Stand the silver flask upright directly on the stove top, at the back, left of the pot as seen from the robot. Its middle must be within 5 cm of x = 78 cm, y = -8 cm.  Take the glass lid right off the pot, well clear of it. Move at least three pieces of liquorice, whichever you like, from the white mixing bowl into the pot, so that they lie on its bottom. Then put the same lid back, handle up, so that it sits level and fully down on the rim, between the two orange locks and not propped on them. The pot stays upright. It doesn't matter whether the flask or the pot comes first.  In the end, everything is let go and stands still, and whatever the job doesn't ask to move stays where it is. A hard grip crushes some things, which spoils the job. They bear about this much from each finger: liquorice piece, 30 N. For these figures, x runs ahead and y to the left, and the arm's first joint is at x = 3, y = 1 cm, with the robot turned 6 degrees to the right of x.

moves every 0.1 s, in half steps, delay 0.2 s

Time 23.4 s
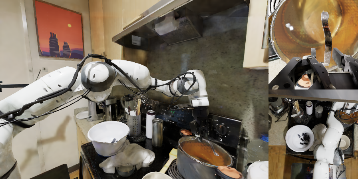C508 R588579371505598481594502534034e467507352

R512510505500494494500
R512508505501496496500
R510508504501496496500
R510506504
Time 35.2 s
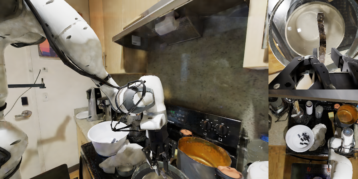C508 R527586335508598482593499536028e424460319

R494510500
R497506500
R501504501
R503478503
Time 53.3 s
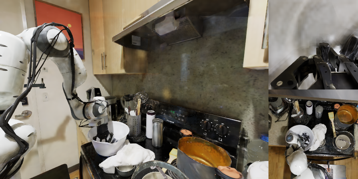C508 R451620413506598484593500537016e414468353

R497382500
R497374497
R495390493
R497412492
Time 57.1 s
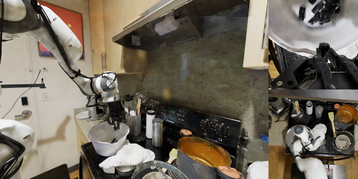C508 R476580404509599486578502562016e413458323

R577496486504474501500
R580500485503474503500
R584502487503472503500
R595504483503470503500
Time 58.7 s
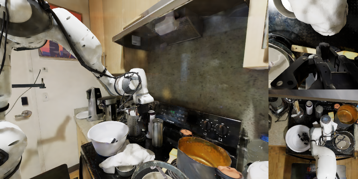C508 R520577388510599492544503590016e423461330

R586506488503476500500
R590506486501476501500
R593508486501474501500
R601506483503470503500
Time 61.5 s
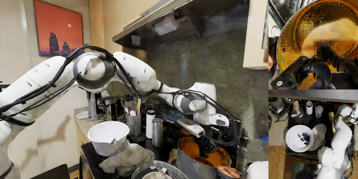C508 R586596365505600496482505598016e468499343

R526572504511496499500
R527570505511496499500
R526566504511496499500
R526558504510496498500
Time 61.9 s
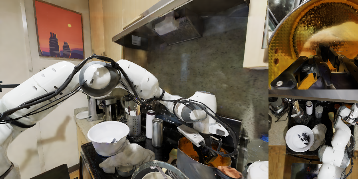C508 R586607365503600496481505598016e470505343

R524542506511496497500
R523534507511496497500
R523530507511496497500
R522530506511496499500
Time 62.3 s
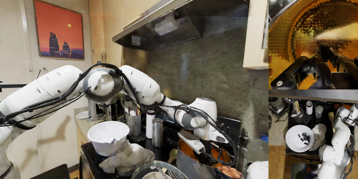C508 R586613365502600496481505598016e472509344

R522532506511496499500
R520534504511496499500
R519534503511496499500
R519530503511496499500
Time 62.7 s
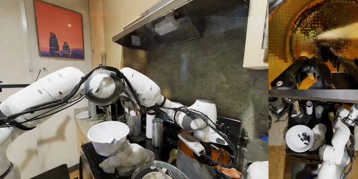C508 R587616366502600495481505598016e473511344

R520524504513498498500
R520518504511498497500
R520514504511498497500
R517512505511496497500
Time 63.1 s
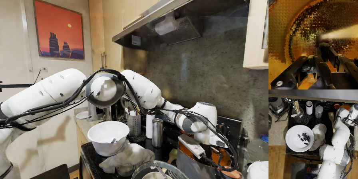C508 R587619365502600495481505598016e474513344

R517512505510496498500
R514512502510498498500
R513510501506498500500
R507506501
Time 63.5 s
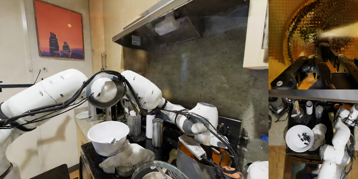C508 R588619366502600498480503598016e474513343

R503502503
R499498504
R496496504
R496496502
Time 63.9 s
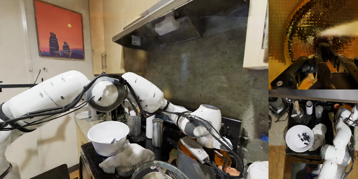C508 R589621366503600501480500598016e475515342

R496498499
R494500498
R494500498
R494500498
R494500498
R494500498
R496498499
R497498497
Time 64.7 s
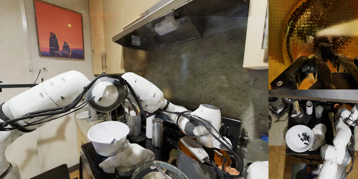C508 R589620366503600501479500598016e475515342

hold
R498498496
R498498496
R498498496500502500511
R500498497500502500511
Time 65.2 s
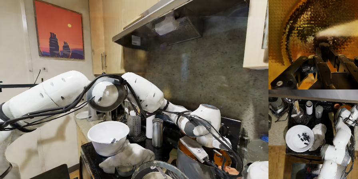C508 R589620366503600501479500598016e475515342

R499498499500502500509
hold
hold
hold
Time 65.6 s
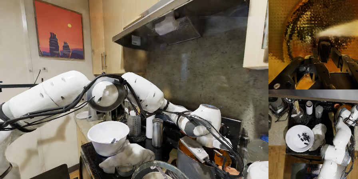C508 R589620366503600500479500598027e475515342

hold
hold
hold
hold
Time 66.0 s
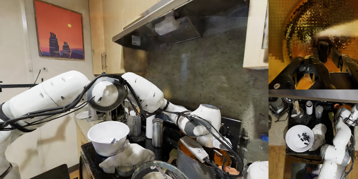C508 R589620366503600500479500598027e475515342

R497474500
R497448500501500499500
R497402500501500496500
R496368499
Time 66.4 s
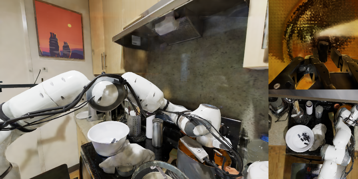C508 R589619366503600500480500598027e475514342

R489344501501500496500
R484336500
R458348508498498496500
R434364517
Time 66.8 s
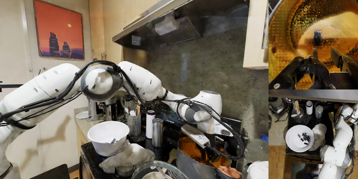C508 R591601367506600502480499598027e471505341

R411406525496484499500
R397442532494472500500
R405472525494468500500
R408492525496466499500
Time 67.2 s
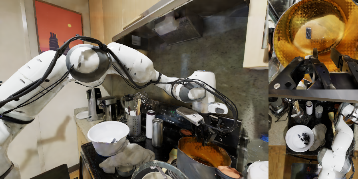C508 R584580371507600503478499598027e463491341

R412500526497466497500
R411504531497466497500
R431502527497472495500
R431498530498470493500
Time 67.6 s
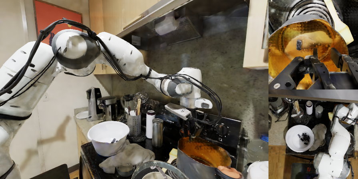C508 R570578376504600502467499594027e454482341

R428496533498470493500
R420496536498468493500
R435494531498472493500
R434494532500470494500
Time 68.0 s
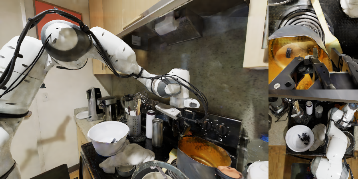C508 R558579381503600502457500590027e448476340

R431494532500470494500
R426494536498468493500
R441494530499472492500
R438492533499470492500
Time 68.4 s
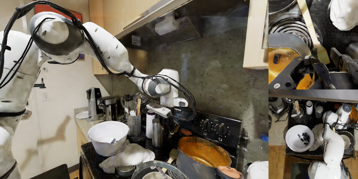C508 R546580385502600502448499586027e442472339

R437492535499468492500
R429492538499466492500
R444492533499472492500
R443490535499472492500
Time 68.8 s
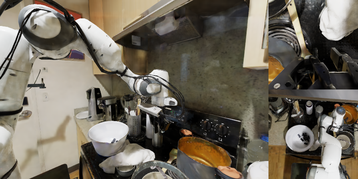C508 R535580390501600502440499580027e436468337

R440490535499470492500
R432492541499468492500
R447492536501472493500
R446490537502470491500
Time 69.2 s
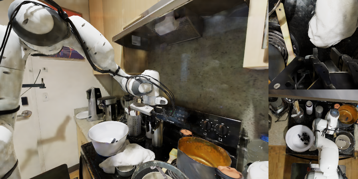C508 R524580395500600501432499573027e431465335

R443490537502470491500
R434490541501468490500
R447490536501472490500
R446490537501470490500
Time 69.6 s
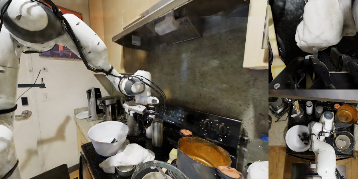C508 R513581400499600501425499566027e427463333

R443490540501470493500
R436490545501468493500
R451490540502472491500
R449490540502470491500
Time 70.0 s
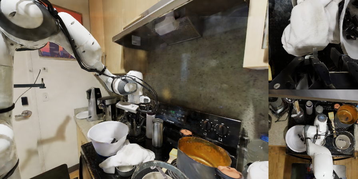C508 R501581405499600501419499558027e423462332

R446490540502468491500
R436490545502466491500
R451490540502472491500
R449496543502466491500
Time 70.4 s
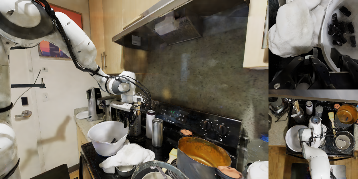C508 R492581409498600500414498550027e420461331

R447502544502460491500
R453506541502460491500
R450520544502464491500
R450530544504468493500
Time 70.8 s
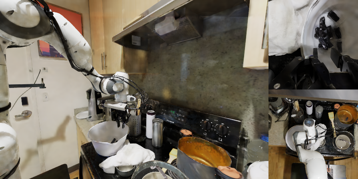C508 R479582415497600499407498537027e417460331

R448542547504470493500
R463536542504476493500
R473546543504474493500
R483552541504474493500
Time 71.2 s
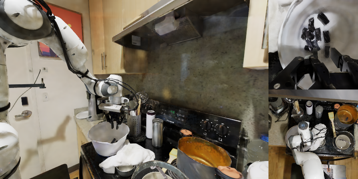C508 R469587418498600498404498526027e416460332

R487554539505474494500
R491552537504476496500
R494544537504478496500
R501528535504482496500
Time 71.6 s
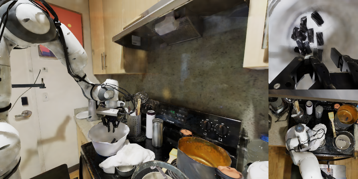C508 R463593420498600498402498520027e416461335

R503522535505484494500
R506518535505484494500
R505518534505484494500
R506520532505484494500
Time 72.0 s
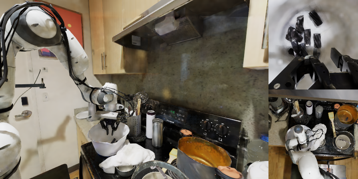C508 R461599421498600497401498515027e418462339

R506520532505484494500
R505520531505484494500
R505518531505484494500
R507512531505486494500
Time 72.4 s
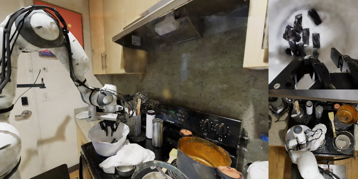C508 R460601422498600497401498512027e418463340

R510508531505486494500
R512504529505488494500
R512502529505488494500
R512500529505488494500
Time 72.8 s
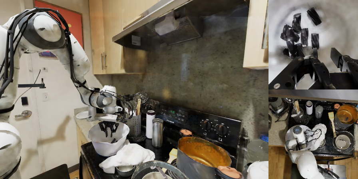C508 R459603422498600497401498511027e419464342

R512500529505488494500
R510502525505492497500
R510502519503494500500
R511502512
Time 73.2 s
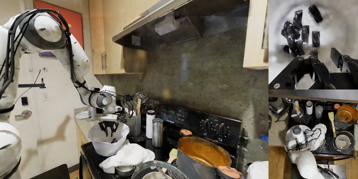C508 R459603424500600499400500507027e419464342

R510500506
R507500501
hold
hold
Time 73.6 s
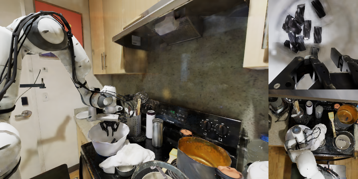C508 R460603426500600500400500505027e420464343

R496498499
R494496498
R497498497
R497498497
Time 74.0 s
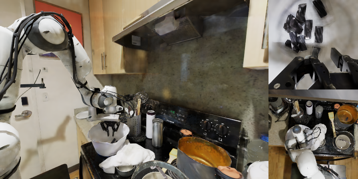C508 R461603426500600500400500505027e420465343

R498498496
R498498496
R497496497
R499496499
R499496499
hold
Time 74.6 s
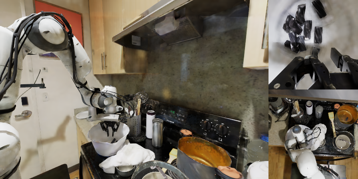C508 R460603426500600500400500505027e420465343

R498516496
R498536496500504500500
R498554493
R498568493
R500570497
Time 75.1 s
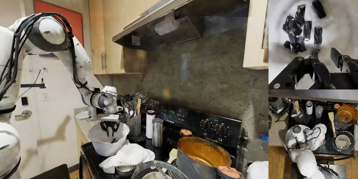C508 R460604426499600499400499505027e421465344

R501566501
R503558503503504497500
R503550503504504496500
R504540504504504496500
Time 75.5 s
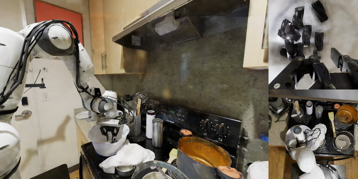C508 R460612425499600498400499505027e423467348

R504534501504504496500
R504530501
R504528498
R504524493
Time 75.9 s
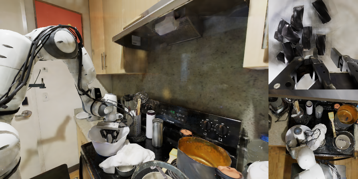C508 R459617425499600498400499506027e425470351

R503522487
R505518486
R505514488
R504512493
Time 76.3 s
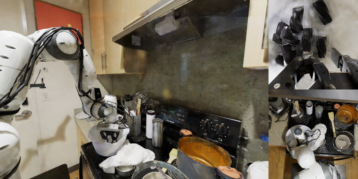C508 R459619424499600498400499506027e426470352

R504510496
R504510496
R504510496
R502510494
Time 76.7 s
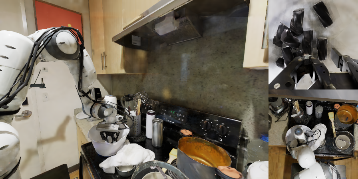C508 R460619423499600498400499506027e426470352

R503508497
R501504499
hold
hold
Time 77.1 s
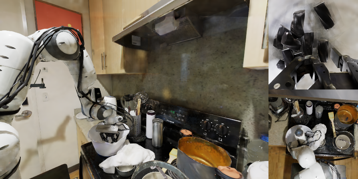C508 R460621423500600500400500507027e426470352

hold
hold
hold
hold
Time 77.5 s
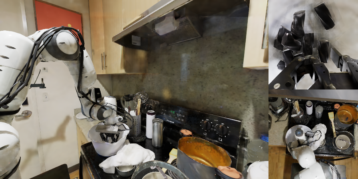C508 R460621423500600500400500508027e426470352

hold
hold
hold
R501500501500500500490
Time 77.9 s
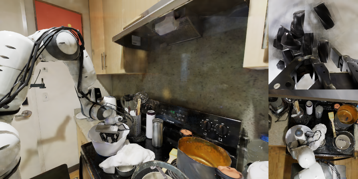C508 R460621423500600500400500507027e426470352

R500500503500500500490
R500500503500500500492
hold
hold
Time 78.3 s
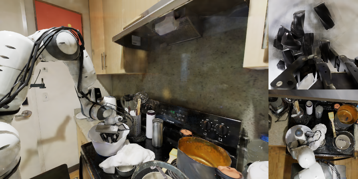C508 R460621423500600500400500507017e426470352

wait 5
R500484500
R500466500
R500436497
R497406495
R494386489
R494376486
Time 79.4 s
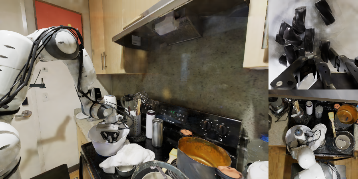C508 R461618424501600500400501507017e425469351

R491392484
R489412482
R488444481
R486470482
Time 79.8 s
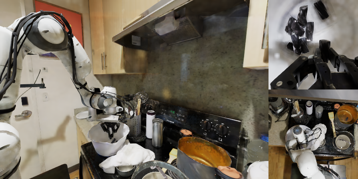C508 R462603425502600501400501507017e420464343

R486486482
R488492484
R488494484
R488492484
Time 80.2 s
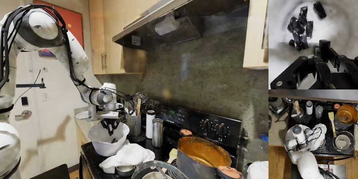C508 R462598425502600501400502507017e418463339

R489492485
R491492489
R493494493
R496496496
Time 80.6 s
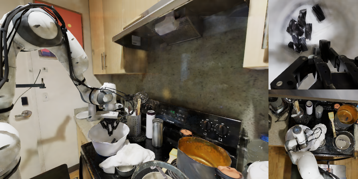C508 R461598424501600499400501507017e418462339

R496498499
hold
hold
hold
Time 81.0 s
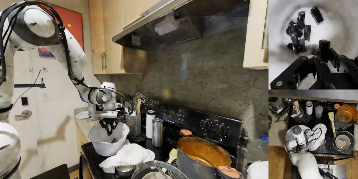C508 R460597423501600499400501507017e417462338

hold
hold
hold
hold
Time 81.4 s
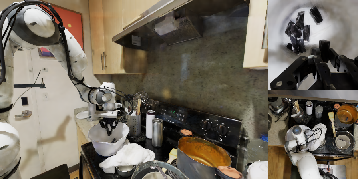C508 R460597423501600499400501507017e417462338

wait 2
R513482498500504500500
R527462494500510500500
R554430484500520500500
R578404476501528499500
R590408471501530499500
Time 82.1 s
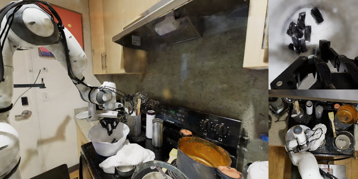C508 R461595422500600500400500510017e417461336

R592424469501530499500
R581446473501526499500
R579468474501532499500
R584480475500536500500
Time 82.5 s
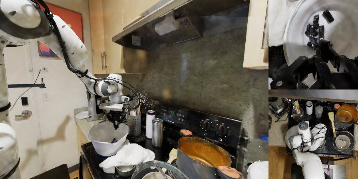C508 R474583418501600501403501523017e415460331

R574488480500534500500
R580492480500530500500
R587498481500530500500
R596502479500530500500
